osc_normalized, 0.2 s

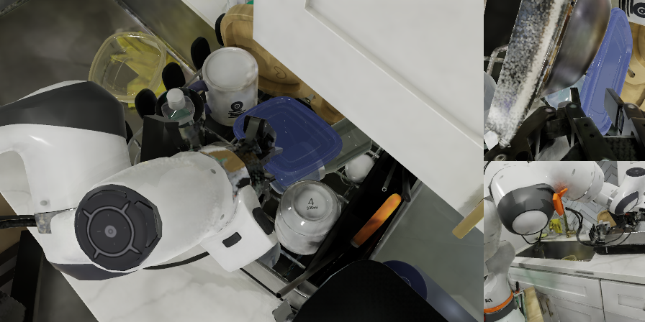R 754 9 141, 44 49 -75, 21 76 62, 32. Camera 692 -313 780, 3 46 -89, 100 -7 0

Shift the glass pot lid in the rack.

[0.002, -0.001, -0.002, 0.007, 0.003, -0.007, 0.27]
